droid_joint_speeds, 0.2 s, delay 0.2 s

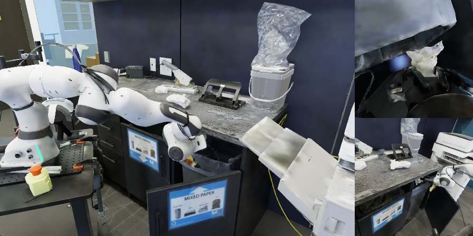R joints -44 84 49 -81 64 148 -129, 773 58 -121, 63 74 -23, -66 67 33, 51. Camera 315 -1036 493, 26 88 -39, 96 -28 0

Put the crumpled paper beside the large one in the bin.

[0.10, 0.04, -0.02, 0.12, 0.16, -0.02, -0.09, 0.87]
